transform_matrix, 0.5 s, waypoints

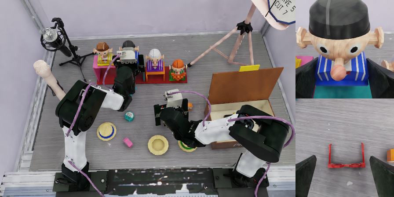R 275 -41 54, 87 22 -45, 22 -97 -6, 86. L 497 108 152, 100 -2 5, -2 -100 2, 72. Camera -167 13 957, 49 3 -87, -2 -100 -4
right matrix: 0.447 0.217 0.868 0.275 0.049 -0.975 0.219 -0.041 0.893 -0.055 -0.446 0.054; gripper: 0.086
left matrix: -0.046 -0.021 0.999 0.497 0.025 -0.999 -0.020 0.108 0.999 0.024 0.046 0.152; gripper: 0.072

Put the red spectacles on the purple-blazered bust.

right matrix: 0.477 0.216 0.852 0.273 0.094 -0.976 0.195 -0.044 0.874 -0.013 -0.486 0.032; gripper: 0.087
left matrix: 0.005 -0.020 1.000 0.495 0.008 -1.000 -0.020 0.104 1.000 0.008 -0.005 0.128; gripper: 0.031
